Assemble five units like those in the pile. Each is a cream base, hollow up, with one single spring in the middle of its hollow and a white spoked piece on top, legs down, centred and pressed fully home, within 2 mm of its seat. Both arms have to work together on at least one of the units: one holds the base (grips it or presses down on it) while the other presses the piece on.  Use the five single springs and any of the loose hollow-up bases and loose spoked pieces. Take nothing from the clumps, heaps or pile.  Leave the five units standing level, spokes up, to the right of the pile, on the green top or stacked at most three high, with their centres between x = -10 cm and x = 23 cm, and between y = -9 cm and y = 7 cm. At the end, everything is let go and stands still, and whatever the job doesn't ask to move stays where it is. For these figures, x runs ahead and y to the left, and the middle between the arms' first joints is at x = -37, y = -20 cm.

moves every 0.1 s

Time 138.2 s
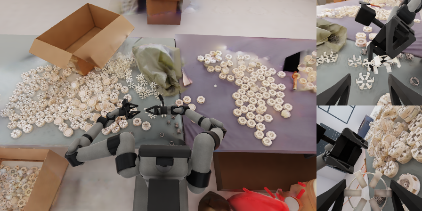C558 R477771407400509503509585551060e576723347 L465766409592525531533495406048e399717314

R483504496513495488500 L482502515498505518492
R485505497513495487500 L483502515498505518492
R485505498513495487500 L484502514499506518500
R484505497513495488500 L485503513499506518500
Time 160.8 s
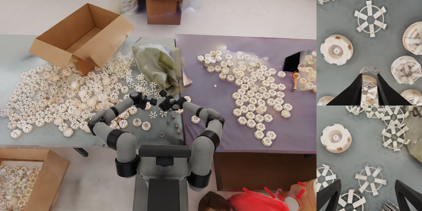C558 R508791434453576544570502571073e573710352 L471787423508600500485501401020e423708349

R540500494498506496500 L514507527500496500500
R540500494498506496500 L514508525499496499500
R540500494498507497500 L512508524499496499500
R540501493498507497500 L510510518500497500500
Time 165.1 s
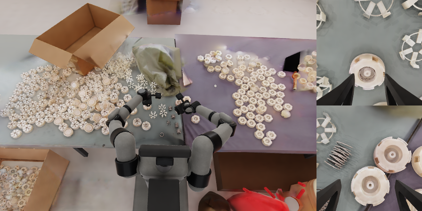C558 R538798430468582547583500555073e584708346 L481796437514599504509503400043e441719357

L523490485502484493517
L524496484502483493511
L527498484502483493517
L530496485502483492512
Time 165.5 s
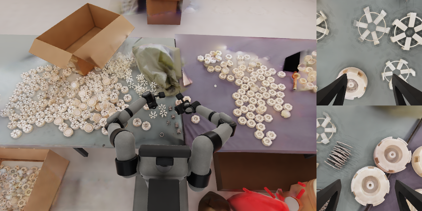C558 R538798430468582547583500555073e584708346 L490793431521597512533505406063e439724354

L530497485502483492513
L532498484502483491507
L532502482502483491500
L530504483502485492500
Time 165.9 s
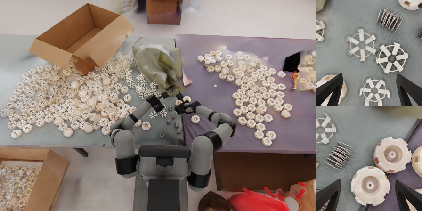C558 R538798430468582547583500555073e584708346 L501792426527594523555504417072e443736349

L522504487500491494500
L517506491500492495500
L512506495501491496500
L513507493501492496500
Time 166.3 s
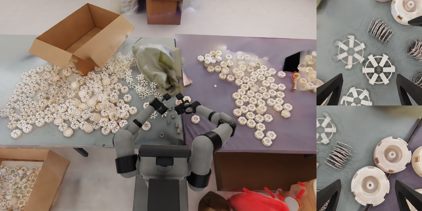C558 R538798430468582547583500555073e584708346 L507794423530591527565501424072e449745344

L513509491500494496500
L506504497500496498500
L503503499
L500504500
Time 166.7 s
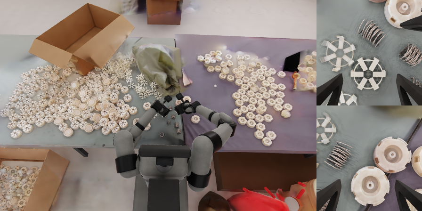C558 R538798430468582547583500555073e584708346 L509796421531591528568499427072e452749341

L499505501
L499506501
L500506500
L501505500
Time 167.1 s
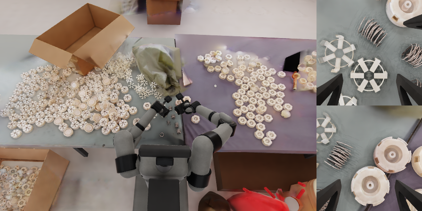C558 R538798430468582547583500555073e584708346 L509798422531591528568500427072e452750341

L500504500e497498501
Le496497502
hold
L499498501
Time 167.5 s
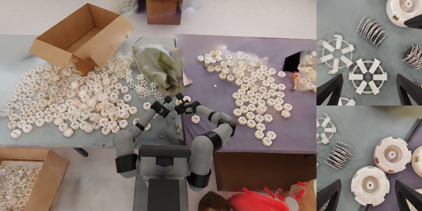C558 R538798430468582547583500555073e584708346 L510799421531591529569499427072e452749341

hold
hold
hold
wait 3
L499509499
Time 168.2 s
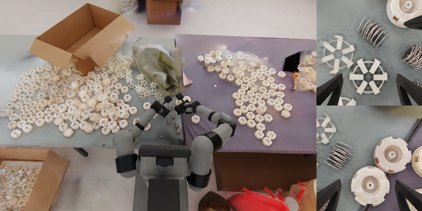C558 R538798430468582547583500555073e584708346 L510799422531590529568499427072e452749341

L498517498500501500500
L498520498
L499519498
L500511499
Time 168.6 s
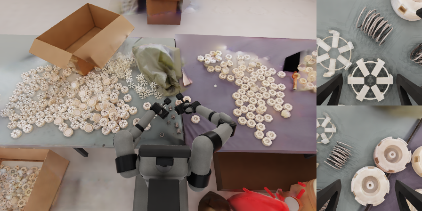C558 R538798430468582547583500555073e584708346 L508806421531591528568500427072e452750340

L501504500
L502500500501501500482
L502499501501501500482
L501498500501500500490
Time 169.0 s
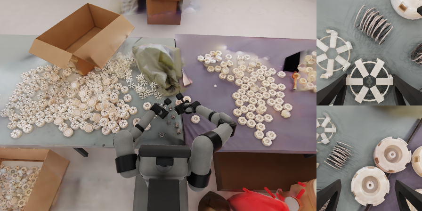C558 R538798430468582547583500555073e584708346 L509806421531591528567500426059e452750340

L502498500500500500495
L501498501500500500495
L500499500500500500495
L500493499500500500505
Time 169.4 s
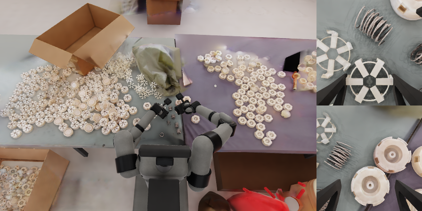C558 R538798430468582547583500555073e584708346 L509805421531591529568500426059e451750340

L500487498
L498475501500502499500
L495468503500504499500
L482472510500509500500
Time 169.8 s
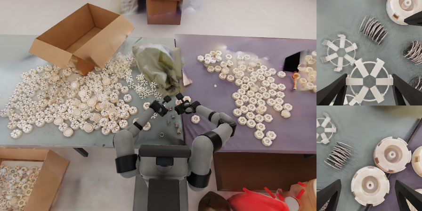C558 R538798430468582547583500555073e584708346 L508796422533590527565500424059e448746343

L473480514500515500500
L476491511500510501500e472471511
L472495511500509502500e475472509
L474494511500514501500
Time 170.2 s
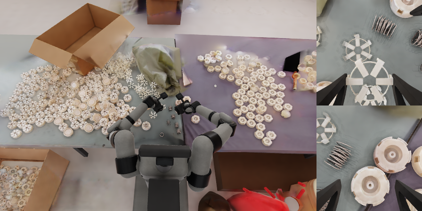C558 R538798430468582547583500555073e584708346 L500792427538590522550500413059e438735347

L476495509499510501500
L471494514500508502500
L474495514500513500500
L476497511500510500500
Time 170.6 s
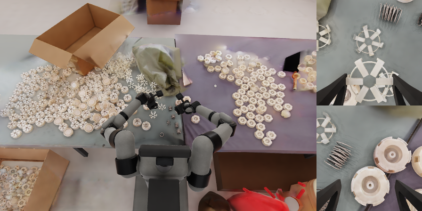C558 R538798430468582547583500555073e584708346 L491790432540590516536500407059e432727349

L471498512500508502500
L477498512500511500500
L477497513500511500500
L480501511500509500500
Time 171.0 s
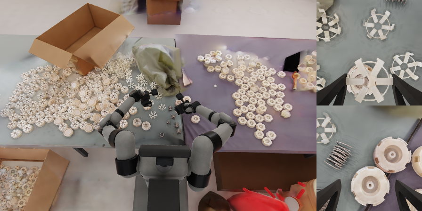C558 R538798430468582547583500555073e584708346 L482791436542590510522500403059e431723351

L485505508500508500500
L490507506500507500500
L497505504500506500500
L499501503500503500500
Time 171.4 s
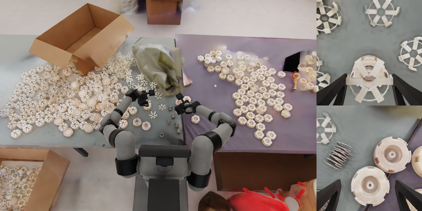C558 R538798430468582547583500555073e584708346 L478794438541591506514501401059e432723352

L500500503
L501502502
L501504501
L501504501
